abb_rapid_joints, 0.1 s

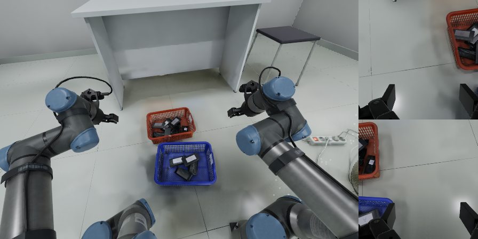R joints -66 -62 -117 -61 79 18, 444 -311 374, 52 2 -85, 4 -100 0, 81. L joints -59 -61 -117 -63 76 25, 442 339 374, 52 3 -85, 3 -100 -2, 80. Camera -80 -12 894, 70 0 -71, -4 -100 -3
T_ROB_R: MoveAbsJ [-66.3,-61.6,-117.3,-61.3,79.1,17.9], vmax, fine, tool0;
T_ROB_R: g_MoveTo 80.9;
T_ROB_L: MoveAbsJ [-59.4,-60.9,-117.3,-62.8,76.2,24.9], vmax, fine, tool0;
T_ROB_L: g_MoveTo 80.2;

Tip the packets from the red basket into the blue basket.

T_ROB_R: MoveAbsJ [-64.2,-69.6,-118.8,-51.0,78.4,18.3], vmax, fine, tool0;
T_ROB_R: g_MoveTo 77.6;
T_ROB_L: MoveAbsJ [-66.7,-67.5,-120.2,-51.1,79.9,17.1], vmax, fine, tool0;
T_ROB_L: g_MoveTo 78.2;
